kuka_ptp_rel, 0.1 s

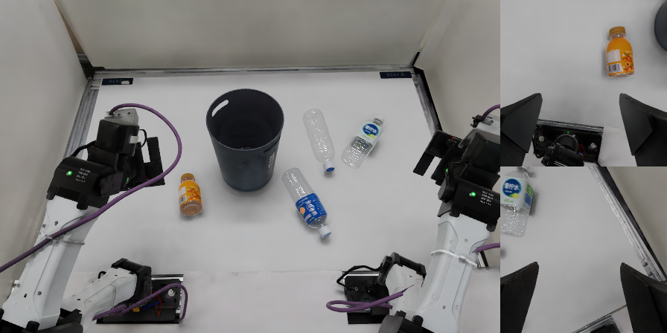R joints -28 44 56 -48 -1 2, 210 -409 250, 73 -36 -58, -46 -89 -3, 86. L joints -19 55 71 -69 -18 -20, 204 277 257, 65 10 -75, 13 -99 -2, 86. Camera -198 19 960, 51 1 -86, -1 -100 -2

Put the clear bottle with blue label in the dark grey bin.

R: PTP_REL {A1 0.21, A2 -0.03, A3 -0.05, A4 0.10, A5 0.17, A6 0.10}
